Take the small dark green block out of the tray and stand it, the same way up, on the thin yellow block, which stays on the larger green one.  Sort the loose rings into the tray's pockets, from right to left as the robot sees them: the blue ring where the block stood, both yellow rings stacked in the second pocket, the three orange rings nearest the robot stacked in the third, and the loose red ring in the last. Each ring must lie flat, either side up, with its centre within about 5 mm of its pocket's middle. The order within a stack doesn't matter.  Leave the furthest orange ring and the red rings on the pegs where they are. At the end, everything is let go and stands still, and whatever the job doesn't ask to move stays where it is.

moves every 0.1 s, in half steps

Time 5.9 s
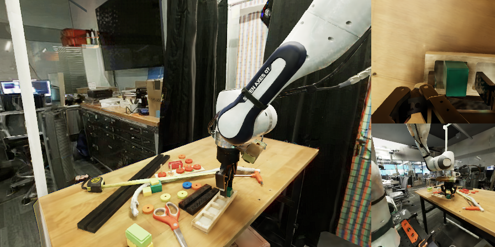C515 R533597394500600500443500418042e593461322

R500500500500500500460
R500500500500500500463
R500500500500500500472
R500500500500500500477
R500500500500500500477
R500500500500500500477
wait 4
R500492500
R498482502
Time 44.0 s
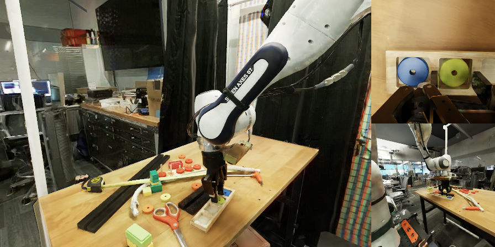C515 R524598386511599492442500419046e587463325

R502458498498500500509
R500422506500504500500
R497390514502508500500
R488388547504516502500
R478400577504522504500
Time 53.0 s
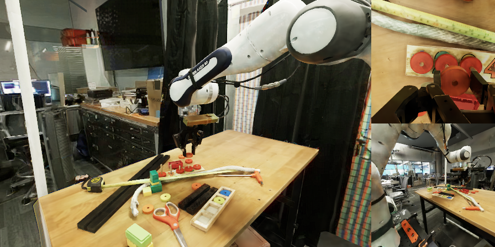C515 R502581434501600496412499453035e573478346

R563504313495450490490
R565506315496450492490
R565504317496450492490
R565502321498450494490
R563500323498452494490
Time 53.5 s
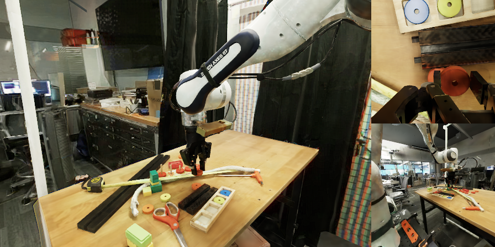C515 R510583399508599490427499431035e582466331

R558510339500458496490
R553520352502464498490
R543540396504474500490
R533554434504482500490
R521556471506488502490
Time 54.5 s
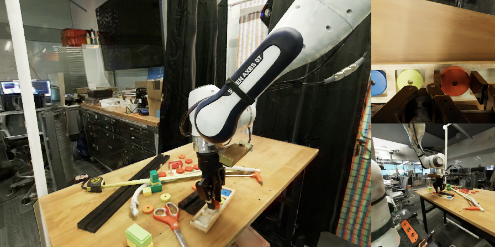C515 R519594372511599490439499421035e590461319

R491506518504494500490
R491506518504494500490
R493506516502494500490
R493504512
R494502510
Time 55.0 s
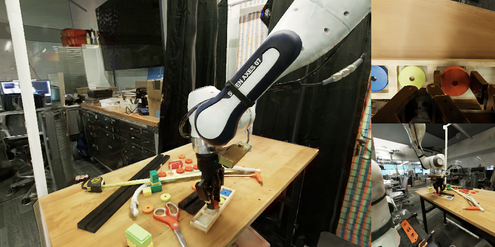C515 R519595374511599491441500419035e589461320

R496498508
R498498506
hold
hold
hold
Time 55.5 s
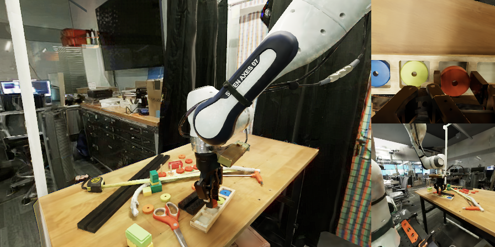C515 R518595375511599492441500419035e588461321

R502498496
R502498496
R502498496
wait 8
R502504500
R502510500
R502514500
R502518500
R502518500
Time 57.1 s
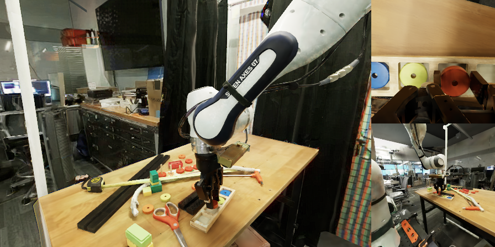C515 R519595375512599491442500419035e588461321

R498518502
R496516506
R494516506
R494518506
R494516506
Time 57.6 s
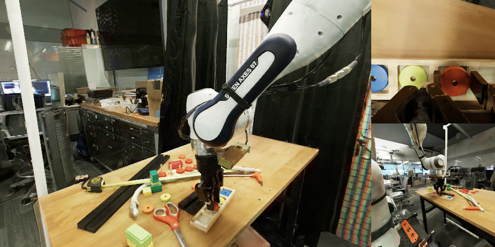C515 R519596374513599490442500419035e588462321

R494514506
R492512508
R492512508
R492512508
R492512508
R494510506
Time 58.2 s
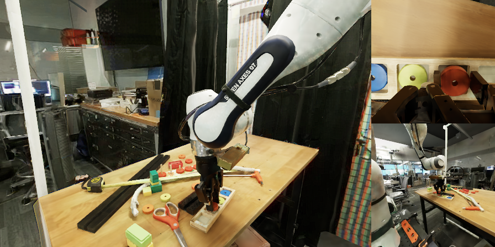C515 R519597375512599491442500419035e587462322

R496508504
R498504502
hold
hold
hold
hold
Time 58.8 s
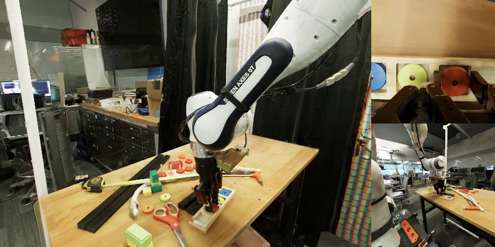C515 R518598375511599491442500419035e586462322

R502496500500500500515
R502494500500500500515
R502472500500500500515
R502450500500500500509
R499412514502500500500
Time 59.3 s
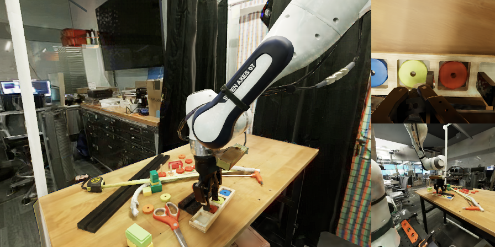C515 R517596376511599492441500419050e587462322

R503382524
R497386568502500502500
R493404606
R487442644500500502500
R482476667500498502500
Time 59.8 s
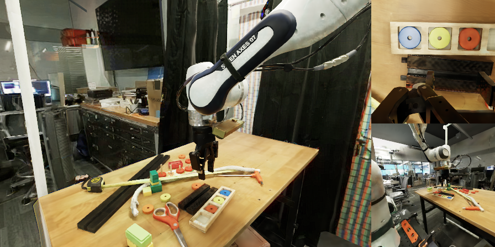C515 R515578392506600496440501420050e590461322

R471500681
R465514686498496500500
R459516688498496502500
R454514690498496502500
R453510688498496504500
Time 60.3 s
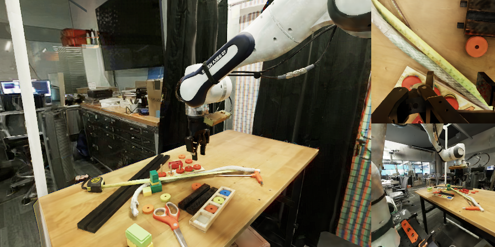C515 R511578426504600500439502421050e580471339

R449508688498496504500
R447510684496496506500
R445512679496496506500
R448530652494496506500
R452544628494496506500
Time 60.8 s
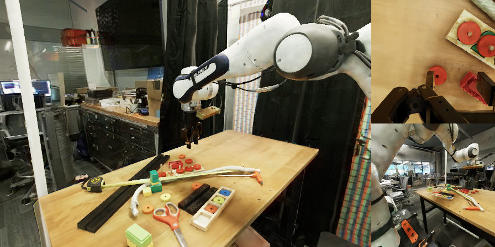C515 R506580458503600502438503421050e570489357

R460554580494496506500
R466554544494496506500
R473536517494496506500
R480514503494496506500
R484498499494496506500
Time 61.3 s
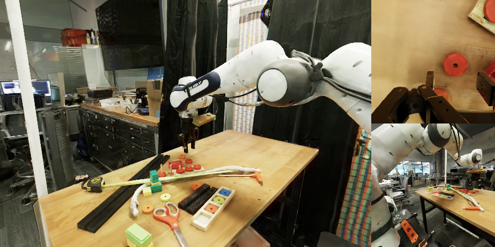C515 R503589466503600503438504421050e566502365

R486490495494496506500
R488492493494496506500
R488496491492496506500
R492498494494496504500
R496500496
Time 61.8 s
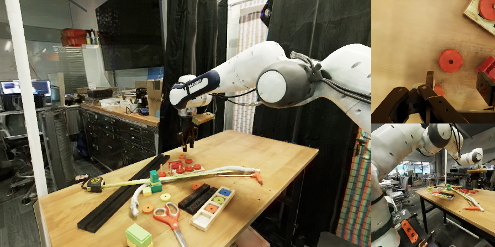C515 R501587465501600500440501420050e566503365

hold
hold
hold
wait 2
R500516498
R500534498
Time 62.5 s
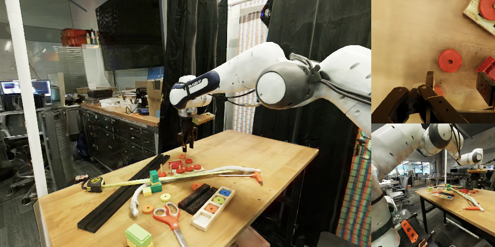C515 R501588465500600500440500420050e566504366

R500552498
R500566500
R500562502
R500554502
R500540500
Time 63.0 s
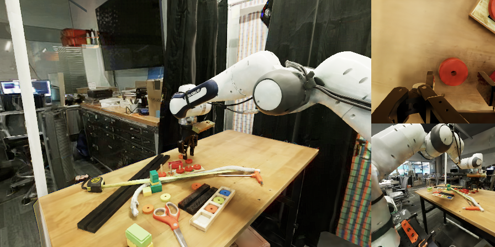C515 R501597465501600498440499420050e565508367

R500532500
R500520500
R500512500
R500506500
hold
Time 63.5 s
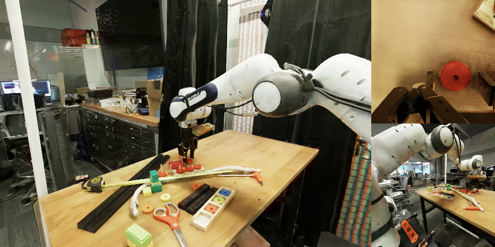C515 R501601465501600498440499420050e565509368

hold
R502502496
R502500494
R504494494
R504492494
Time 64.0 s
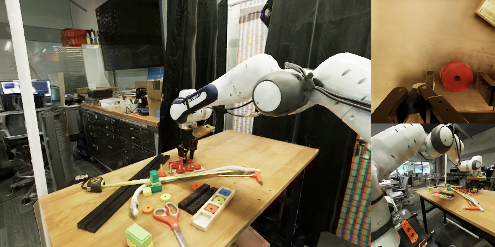C515 R501602465500600500440500420050e565508367

R504490496
R502494498
hold
hold
R500504500
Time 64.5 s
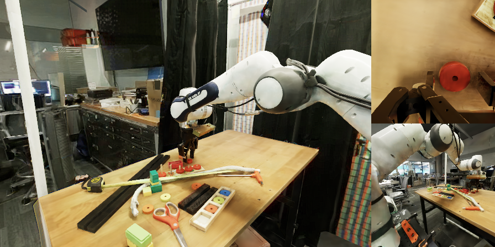C515 R501601465500600500440500420050e566507367

R500504502
hold
hold
hold
R498502504500500500460
R498502504500500500460
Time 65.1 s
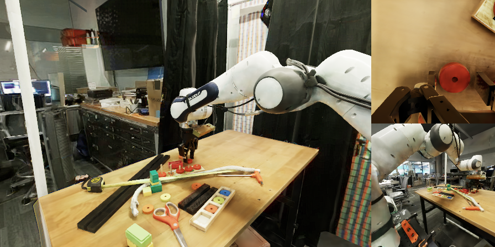C515 R502601465500600500440500420042e566507367

R498502504500500500460
R498502504500500500463
R498502502500500500465
R498502502500500500465
R498502502500500500465
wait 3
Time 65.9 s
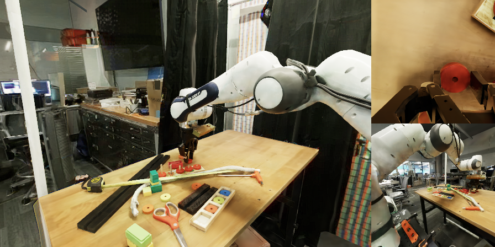C515 R501601465500600500440500420035e566507367

hold
R500486502
R502468502
R502430494
R505398486
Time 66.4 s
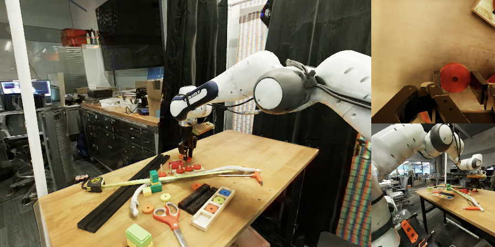C515 R500597466499600501440500420035e566506366

R510384450
R516384419496500496490
R523416369494500494490
R531448327493502490490
R538478298493504488490
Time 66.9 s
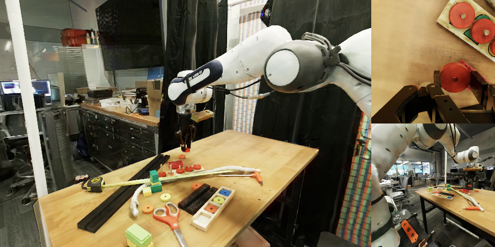C515 R499583456499600499441498419035e568494360

R545492288495504488490
R553498284497504488490
R559498287499504490490
R561496289499504490490
R560494293498504492490
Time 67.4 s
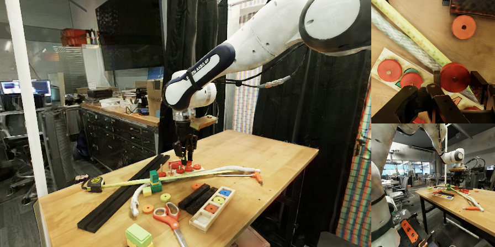C515 R500583419505600493441498419035e574475342

R560494295500504492490
R560496299500504492490
R560498301502504492490
R560498305502504494490
R557510321502504494490
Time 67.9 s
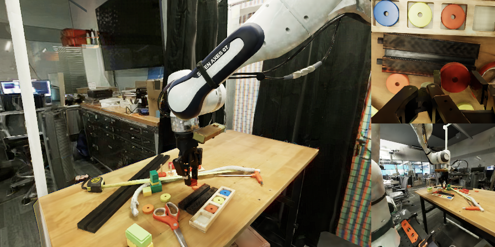C515 R503583385510599490442498419035e582465327

R556522337502504496490
R550542380504506498490
R544556416504506500490
R538556454502506500490
R533552476502506500490
